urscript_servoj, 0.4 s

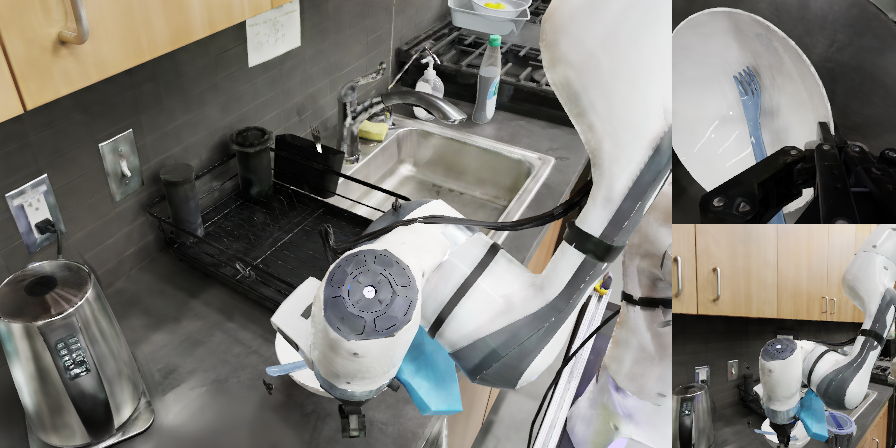R joints 40 -8 3 -155 -38 137 39, 321 201 122, 23 -36 -90, -51 75 -43, 4. Camera 107 600 726, 40 -69 -60, -87 -50 0
servoj([0.6998, -0.1438, 0.0564, -2.7110, -0.6554, 2.3866, 0.6749])
rq_move(245)

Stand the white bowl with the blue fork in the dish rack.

servoj([0.6408, -0.4117, -0.0898, -2.7016, -0.6311, 2.2218, 0.3697])
rq_move(255)
